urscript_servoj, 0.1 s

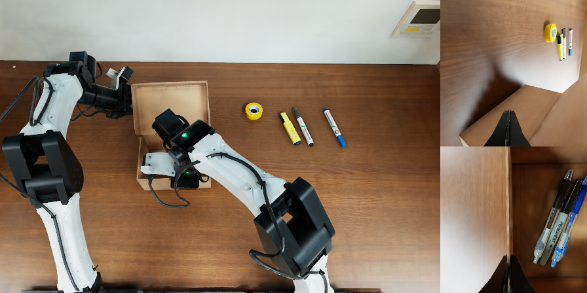R joints 43 118 95 -58 -11 -49, 298 72 94, 0 26 -96, 100 3 1, 2. L joints 7 140 124 -70 50 6, 502 184 113, 14 -76 -63, -5 -64 76, 0. Camera 44 -31 835, 43 0 -90, 1 -100 1
servoj([0.7561, 2.0584, 1.6660, -1.0040, -0.1873, -0.8486]) # right
rq_move(249) # right
servoj([0.1175, 2.4473, 2.1719, -1.2265, 0.8784, 0.1097]) # left
rq_move(255) # left

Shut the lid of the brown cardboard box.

servoj([0.7561, 2.0584, 1.6658, -1.0040, -0.1873, -0.8495]) # right
rq_move(255) # right
servoj([0.1078, 2.4026, 2.1981, -1.2867, 0.9055, 0.1021]) # left
